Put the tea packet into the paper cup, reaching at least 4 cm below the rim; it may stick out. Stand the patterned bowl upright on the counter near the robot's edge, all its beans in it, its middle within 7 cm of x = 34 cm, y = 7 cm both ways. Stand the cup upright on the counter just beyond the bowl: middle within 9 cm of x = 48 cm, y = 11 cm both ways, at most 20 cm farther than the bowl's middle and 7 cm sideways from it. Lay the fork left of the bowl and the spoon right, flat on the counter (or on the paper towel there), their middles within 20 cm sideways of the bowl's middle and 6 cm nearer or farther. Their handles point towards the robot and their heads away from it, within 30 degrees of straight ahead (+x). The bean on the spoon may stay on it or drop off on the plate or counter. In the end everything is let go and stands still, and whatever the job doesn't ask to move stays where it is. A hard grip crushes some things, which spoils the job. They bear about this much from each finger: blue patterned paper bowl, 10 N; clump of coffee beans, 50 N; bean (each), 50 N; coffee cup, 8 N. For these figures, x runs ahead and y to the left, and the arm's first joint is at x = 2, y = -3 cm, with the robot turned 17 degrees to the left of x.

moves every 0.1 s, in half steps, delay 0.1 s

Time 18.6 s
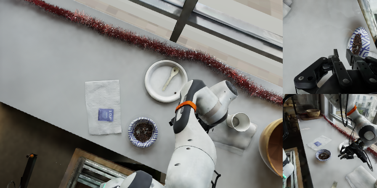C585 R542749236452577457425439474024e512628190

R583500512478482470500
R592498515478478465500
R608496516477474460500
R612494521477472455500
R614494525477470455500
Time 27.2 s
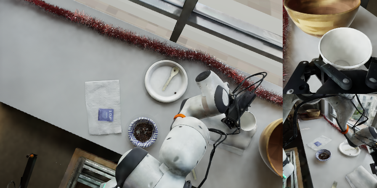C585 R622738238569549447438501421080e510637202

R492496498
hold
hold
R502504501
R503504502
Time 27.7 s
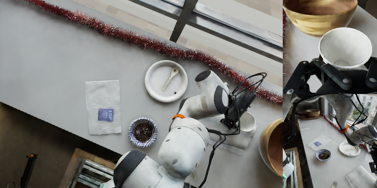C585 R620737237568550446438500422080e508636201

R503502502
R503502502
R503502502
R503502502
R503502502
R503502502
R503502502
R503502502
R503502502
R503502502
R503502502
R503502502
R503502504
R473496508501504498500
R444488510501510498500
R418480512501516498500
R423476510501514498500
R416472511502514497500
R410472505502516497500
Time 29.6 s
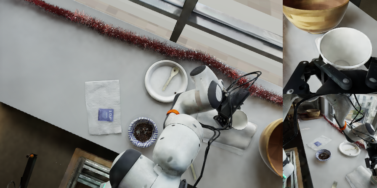C585 R611737240564551442434498425080e506635202

R402474500502518497500
R417478497500516496500
R415482496500514496500
R410488493502516497500
R401490493502518497500
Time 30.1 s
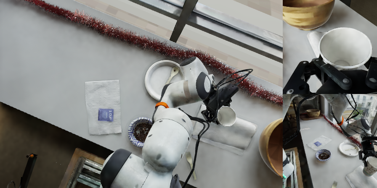C585 R596735243558550436427498432080e501634203

R417488493502514497500
R414490494501514494500
R411492492501514494500
R402496491501516494500
R418496491501512494500
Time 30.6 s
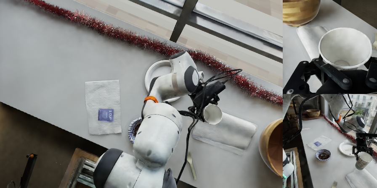C585 R581736245552551431421498438080e497634205

R417496493501512494500
R414498494501514494500
R405498493502516497500
R422498493500512496500
R421498495501512494500
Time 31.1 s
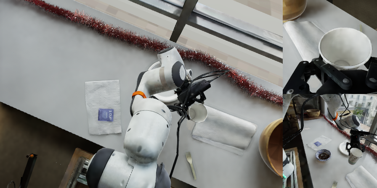C585 R565737246547551428417498444080e493634206

R418498496501514494500
R408502497501516494500
R426500498499514493500
R424500501499514493500
R421502502499514493500
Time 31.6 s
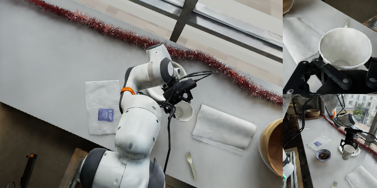C585 R549739247541551425413497450080e490634207

R413506504499516493500
R430504507499514490500
R429506509499514490500
R433508509499514490500
R435510510498514492500
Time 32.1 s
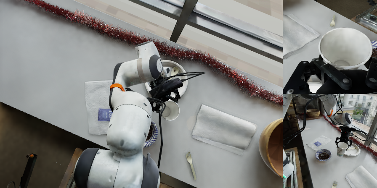C585 R534741248536551422410497457080e486635209

R453506506498512492500
R468516505499510493500
R479522504500508491500
R486524501500508491500
R492524502500506491500
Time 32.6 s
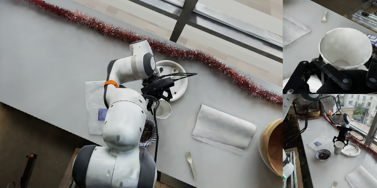C585 R526744249532551420408497461080e485637211

R496524503499504493500
R500522504499502493500
R502522505500502491500
R501522507502502492500
R501522507502502492500
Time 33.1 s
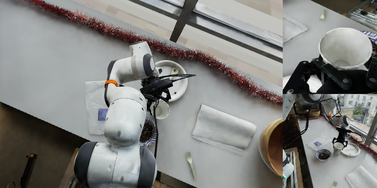C585 R525747249531550419407496462080e485639213

R501518507504502493500
R502514508504502493500
R502510508504502493500
R502508508505502491500
R503506506505502491500
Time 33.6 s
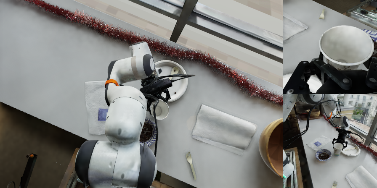C585 R524749249531549419407496462080e485641214

R503506506504502493500
R503506504503502495500
R503504504
hold
hold
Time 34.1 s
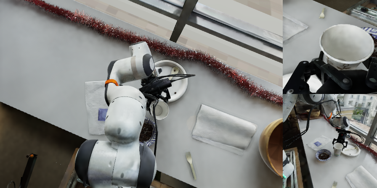C585 R525750249532550419407500463080e485641214

hold
hold
R501498498500500500507
R501498498500500500507
R501500498500500500505
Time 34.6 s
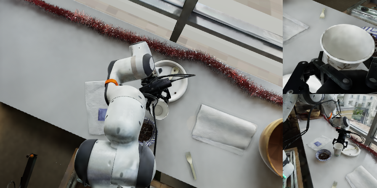C585 R525750250532550419407500463085e484641214

R498500499
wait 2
R489484524
R481470547
R471456569
R474456559
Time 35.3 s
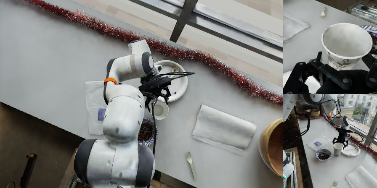C585 R524748253532551420407501463087e484642215

R475460557496502503500
R478466552497506505500
R496478548507518508500
R514488549517528511500
R532496550523536513500
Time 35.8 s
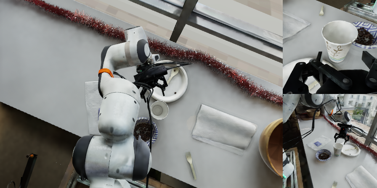C585 R519743264529555422406503467087e483646217

R544498549526542510500
R548502554529544509500
R545508559533544507500
R543510563535544503500
R542512564534542501500
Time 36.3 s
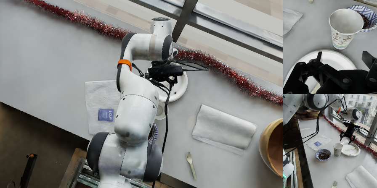C585 R526742273505571430400500493087e491648217

R540510564533542498500
R540510564533542498500
R541508562532542495500
R542508560532542495500
R541506555532542492500
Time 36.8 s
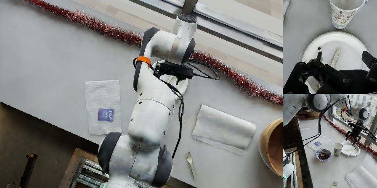C585 R534744285490585449402500520087e498649216

R536504547527538492500
R527500533522530494500
R520496522517526494500
R515494515515522494500
R511494509512520495500
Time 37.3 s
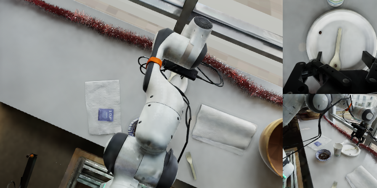C585 R540745296486593467408500540087e501649214

R508494502509518496500
R508494498509516496500
R507494492506512497500
R505494491506512497500
R505492491508512498500
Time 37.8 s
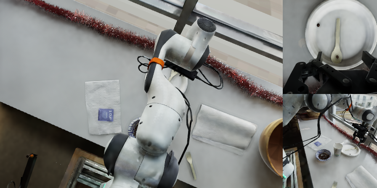C585 R543746300487596475413501549087e502648213

R502492488505510498500
R498492483502506501500
R496492479
R496494479
R496494479
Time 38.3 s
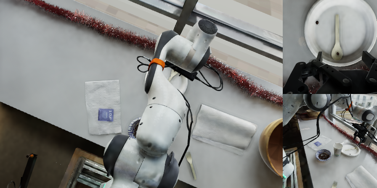C585 R544746301487597478415500552087e502647213

R496494479
R496494482
R496496486
R495498493
R495500497
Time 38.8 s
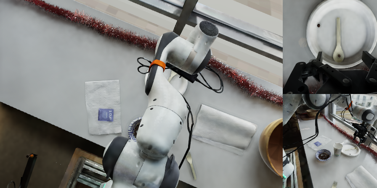C585 R544745299486596478415500553087e501645212

R497502501
R499502502
R503502504
R503502504
R503502502
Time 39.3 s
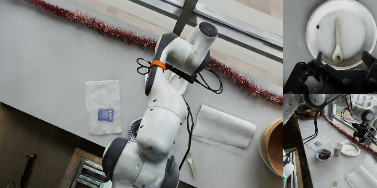C585 R543745298486596478415500553087e501644211

R503502502
R503502502
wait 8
R491524488501500498460
R482546474501500498460
R474562460500500500460
R470560451497500501460
R475534459498498499465
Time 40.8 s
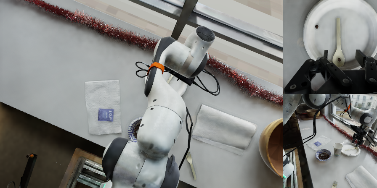C585 R542752297486597478415499553059e501644211

R481522469498498499475
R484516475500498500485
R488514477500498500494
R489514478
R488514480
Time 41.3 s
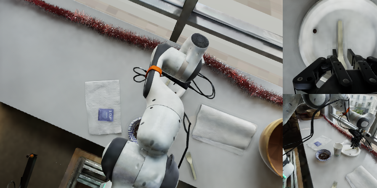C585 R540759294486596478415500553029e501644211

R489512483
R490512485
R492508486
R492510489
R492510489
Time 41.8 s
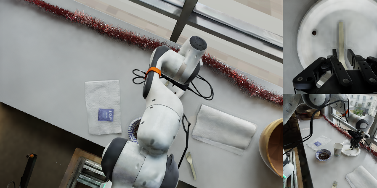C585 R540762293486597478415500553029e501644211

R494508490
R494506490
R495504493
R495502493
R495502493
R495502493
R495502493
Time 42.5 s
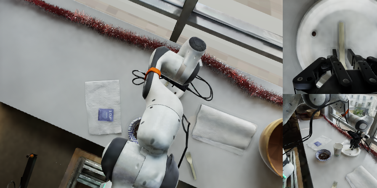C585 R539763292486596478415500553029e501644211

R497500494
R498496495
R500494496
R500494496
R499494497
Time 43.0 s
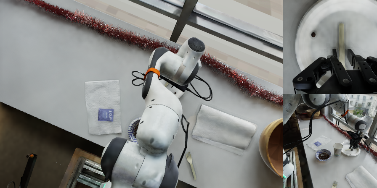C585 R539764292486596478415500552029e501644211

R498494499
R498496499
hold
hold
hold
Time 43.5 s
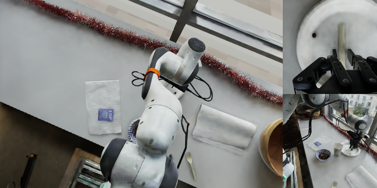C585 R539763291486596478415500552029e500643211

hold
R499500502500500500470
R499500502500500500470
R501500503500500500474
R501500503500500500483
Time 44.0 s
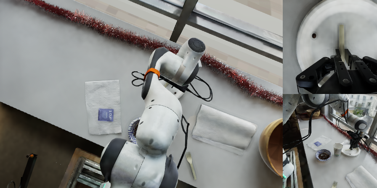C585 R539763291486596478415500552013e500643211

R502500501500500500489
R502500501500500500489
R503466499500502500489
R504432497
R509426484
R509430468
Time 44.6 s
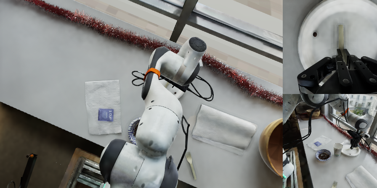C585 R540759292487597479415500552010e500641210

R518456439
R525480413495502502490
R531496398495504502490
R526500416
R527502419
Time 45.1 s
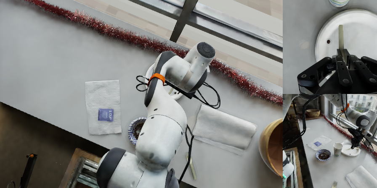C585 R545752282486597478416500554010e500634204

R529500418
R533500411500502500490
R528498424
R528496422
R525496418501502498490
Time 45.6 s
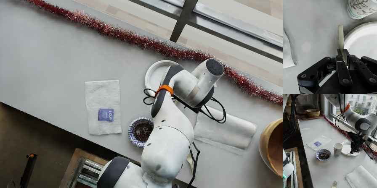C585 R551753268485596478417500556010e501629198

R527498410
R520498427
R511496422
R503496417501500498490
R496496416
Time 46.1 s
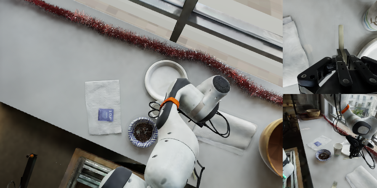C585 R555754254484596479418499558010e501624192

R486496410499500497490
R474494408
R467494406499500497490
R457494408
R452492409500500496490
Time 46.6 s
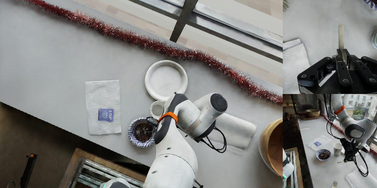C585 R551756239482596479420498560010e498618184

R448492412
R459490429
R458488431500502496490
R457488428498502495490
R456490423499504493490
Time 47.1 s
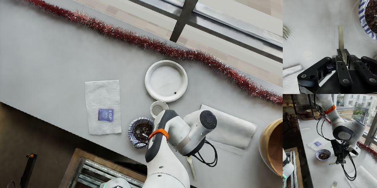C585 R541756225481596479420497560010e493612174

R465490435499504493490
R469492441499504493490
R476492448499504493490
R483494456499504493490
R492502466499504493490
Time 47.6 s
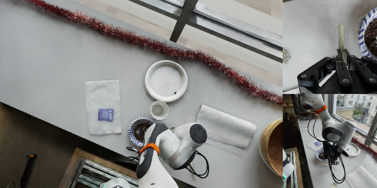C585 R533757213481596480421497561010e490609166

R499508477498504492490
R506512485498504492490
R510512490498504492490
R515512494498502492490
R515514497497502494490
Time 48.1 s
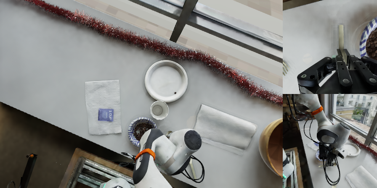C585 R529760209481596481421497561010e489608164

R519516499497502494490
R520520502497502494490
R520516502496502495490
R519512503496502495490
R519508503496502495490
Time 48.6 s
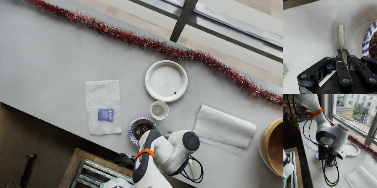C585 R529762208482596481421498561010e489608165

R519506506
R519504506
R519504506
R518502505
R515502506
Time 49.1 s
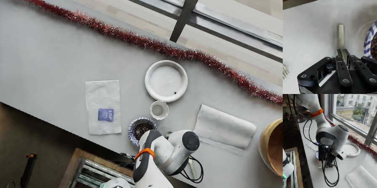C585 R530763208483597481422498562010e490608166

R510502506
R506500506
hold
hold
hold
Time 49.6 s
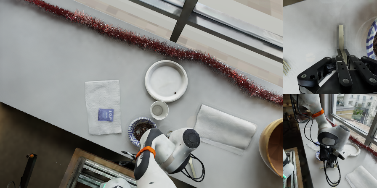C585 R532763209484597480422500562010e490609167

R497498496
R497498496
R497498496
R497498496
R497498496
R497498496
R497498498
R497498498
R497498498
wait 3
R498498499502500501514
R498498499502500501513
R498498499502500501513
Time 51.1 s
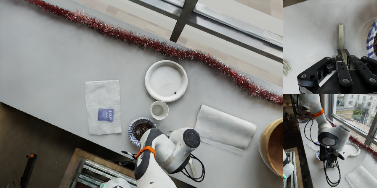C585 R532763209484596479422500562014e491609168

R498498499502500501505
hold
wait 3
R501466498502498501506
R502434497502496501506
R516426488504486497500
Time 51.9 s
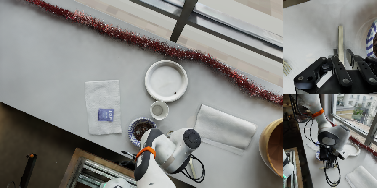C585 R531762209483596479422500562027e490609166

R531432481506478494500
R549452465508466493500
R558470452511456492500
R565482445511450492500
R569488447514446492500
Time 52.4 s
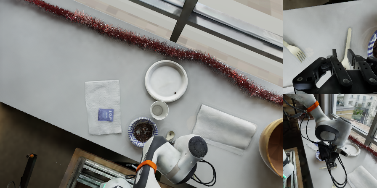C585 R538751204489598481412499548030e485606155

R570490452516444493500
R571490455517444494500
R573488456517444494500
R574488457518444492500
R573488458517446494500
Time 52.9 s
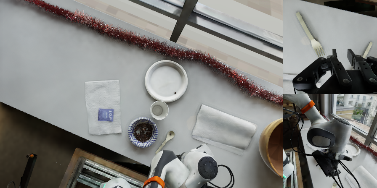C585 R551749194495599487401497516030e484605148

R566490463516450493500
R557492472513458493500
R548494479512464495500
R543494485509470496500
R540494490509476496500
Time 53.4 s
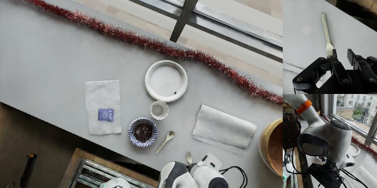C585 R560747185498600494401497488030e483605144

R539494496509480496500
R538494498507484495500
R539494499506486497500
R536494502506488497500
R536496502506488497500
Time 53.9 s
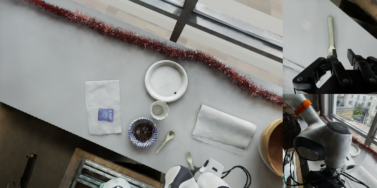C585 R563746183498600498403498477030e484605143

R536496502505490496500
R533498502503492495500
R529498505502496497500
R526500507
R525500509
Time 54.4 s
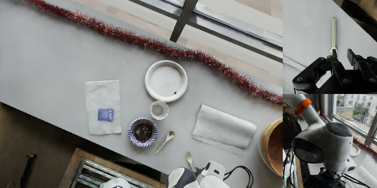C585 R564745181498600499404498472030e484605142

R525500509
R523500508
R521502507
R516506504
R511508504
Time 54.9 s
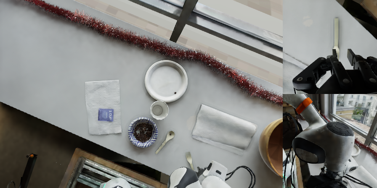C585 R566744182499600500404499472030e484605143

R506508501
R502504501
hold
hold
hold
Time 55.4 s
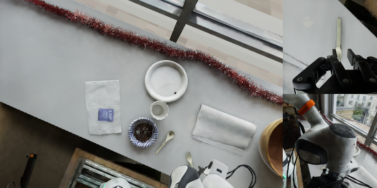C585 R568746182499600499404499471030e486606145

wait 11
R497502498
R497502498
R497502498
R497532494
R496556491
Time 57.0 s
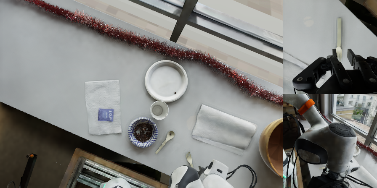C585 R568745183500600500404500472030e486606145

R501572489
R506578490
R509570491
R513560493495496497500
R512550495495496497500
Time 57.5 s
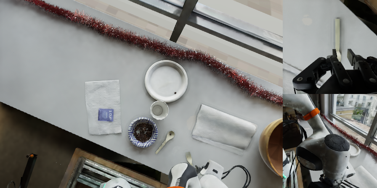C585 R566755181499600502404499473030e491607151

R511542497497496498500
R510538499
R511534501
R511532501
R512532502495496497500
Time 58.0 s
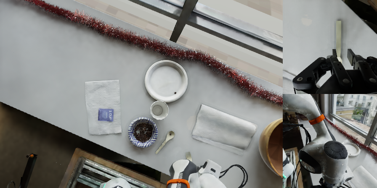C585 R566760180499600502404499473030e495608157

R512530502495496497500
R512524502
R512520502
R512514502
R514512503
